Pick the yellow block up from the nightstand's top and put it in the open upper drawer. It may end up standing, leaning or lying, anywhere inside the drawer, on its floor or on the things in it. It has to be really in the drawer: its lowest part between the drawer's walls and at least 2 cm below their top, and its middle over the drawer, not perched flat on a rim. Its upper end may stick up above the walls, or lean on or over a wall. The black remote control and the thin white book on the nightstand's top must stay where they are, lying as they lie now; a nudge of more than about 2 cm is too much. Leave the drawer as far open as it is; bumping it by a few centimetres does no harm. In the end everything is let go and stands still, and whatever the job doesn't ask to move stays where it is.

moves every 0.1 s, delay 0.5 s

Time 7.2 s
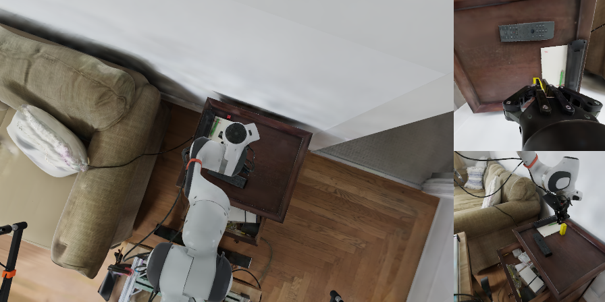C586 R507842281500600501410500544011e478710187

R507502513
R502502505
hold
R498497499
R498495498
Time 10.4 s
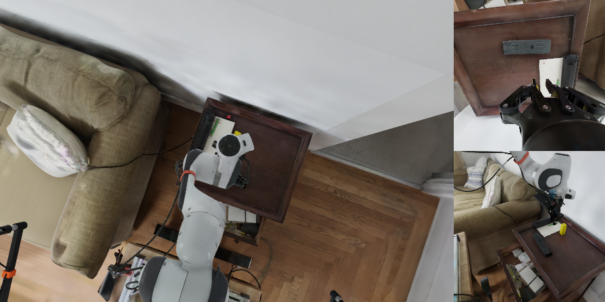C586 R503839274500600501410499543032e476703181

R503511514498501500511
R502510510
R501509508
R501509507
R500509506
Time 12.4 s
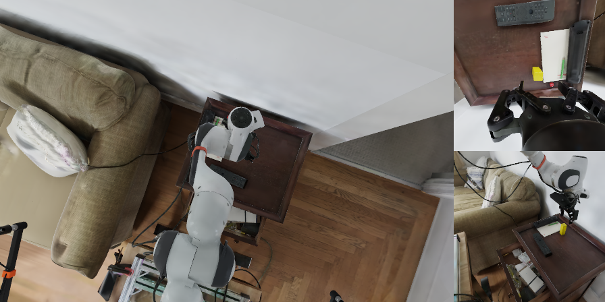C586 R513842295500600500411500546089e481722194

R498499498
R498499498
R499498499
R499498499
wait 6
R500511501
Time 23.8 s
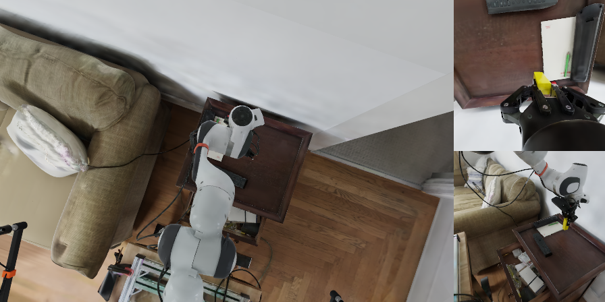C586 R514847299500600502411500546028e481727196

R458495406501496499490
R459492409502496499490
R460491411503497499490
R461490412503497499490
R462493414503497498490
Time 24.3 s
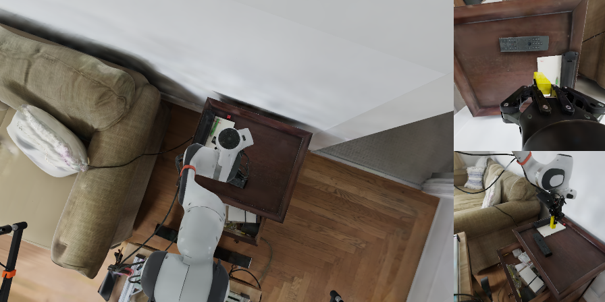C586 R501840274499600499410500543028e476705183

R462495416503497498490
R464507420503498499490
R465518425504499499490
R471537438504499499490
R476551449504499499490
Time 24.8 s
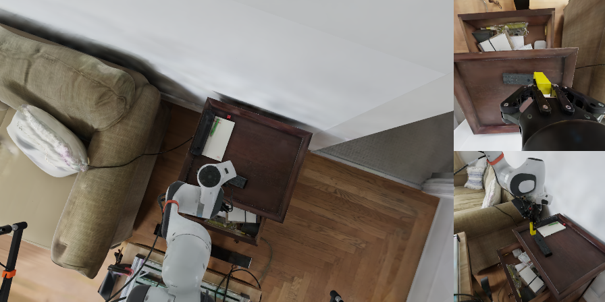C586 R486841243499600497407500538028e470691168

R485561467
R492567482
R500567494
R505564502501503499490
R508557507501503498490
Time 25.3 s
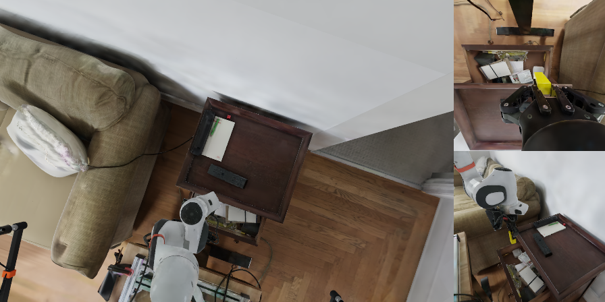C586 R473848215500600498405500532028e466687161

R509550509501503498490
R509542509502503498490
R509535508502503497490
R510528507502503497490
R510523507502502497490
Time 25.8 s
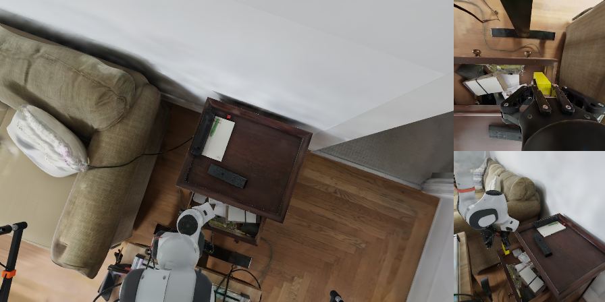C586 R468869206498600499405499530028e468700179

R510518506503502497490
R510515506503502497490
R510512505502502497490
R510510504502502497490
R510508505502502497490
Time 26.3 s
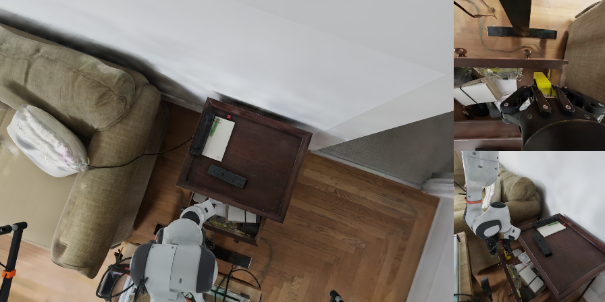C586 R468882207498600498405499531028e469713190

R510507504502502497490
R510506504502502497490
R510504504502502497490
R510503504502502497490
R510503504502502497490
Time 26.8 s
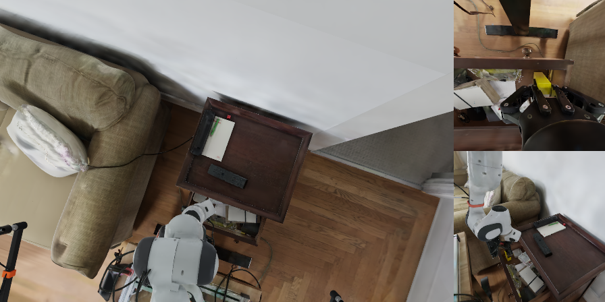C586 R468886207498600498405498531028e469717193

R510503503502502497490
R509503502502502497490
R505502501
R502501501
hold
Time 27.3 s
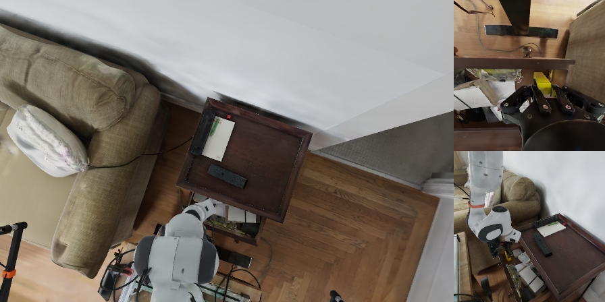C586 R468887208498600498405498531028e469718194

hold
hold
hold
hold
hold
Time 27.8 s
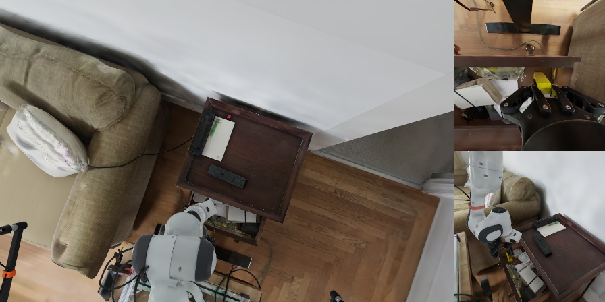C586 R470887208500600500405500532028e468719195

hold
R500501499500500500528
R500501499500500500528
R500500499500499500528
R499500500500499501519
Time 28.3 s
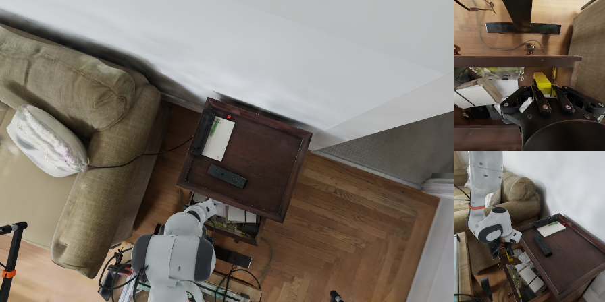C586 R470887209501600500406500533028e467719195

R499499500500499501510
hold
hold
hold
hold
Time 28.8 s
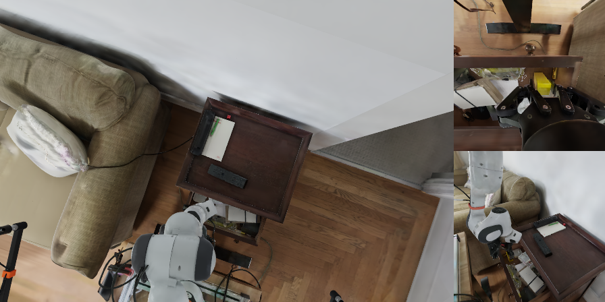C586 R470887208501600500406501533050e467720195

hold
hold
hold
R500488500
R500477500
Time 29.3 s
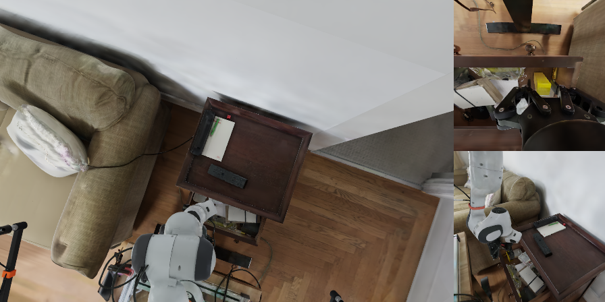C586 R470887209501600500405501533056e467720195

R499455500
R499436497
R498421494498500500533
R498412491498500500533
R498421489498500500530
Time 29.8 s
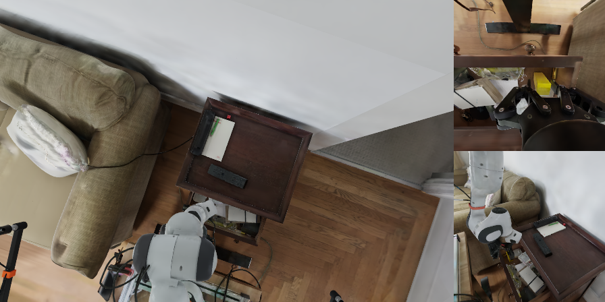C586 R470887209500600501406500533056e468718194

R497433487498500500520
R497456486498500500511
R497474487
R498487489
R498494491
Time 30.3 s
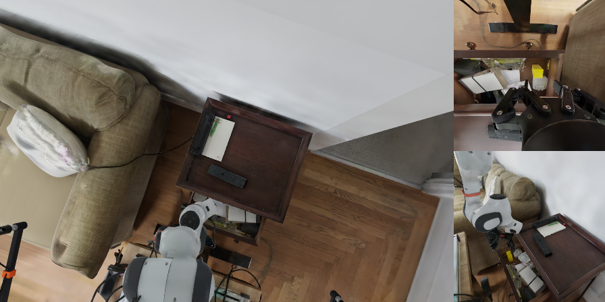C586 R471869212500600502406500533073e467702182

R498496493
R498496494
R498496495
R499496497
R499496499
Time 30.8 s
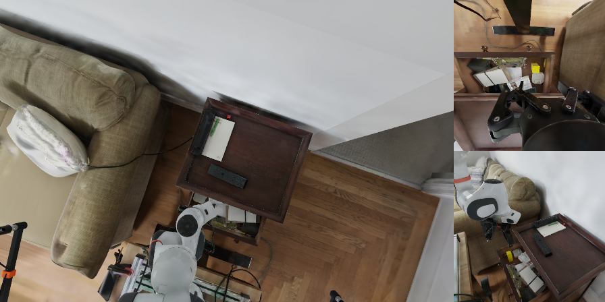C586 R471856210500600502406500533089e466690167

R499498500
hold
hold
hold
hold
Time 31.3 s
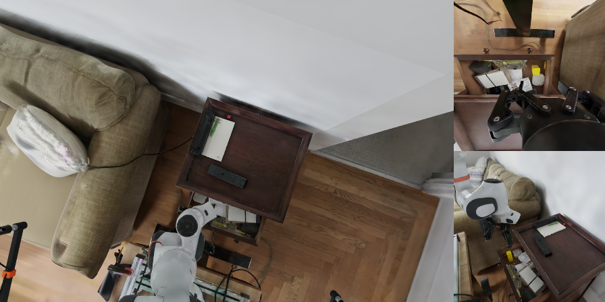C586 R470855209500600500406500533089e465689166

hold
hold
hold
hold
hold
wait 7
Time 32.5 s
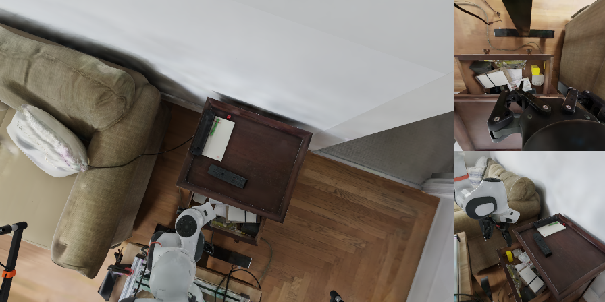C586 R470854208500600500406500533089e465688165

done
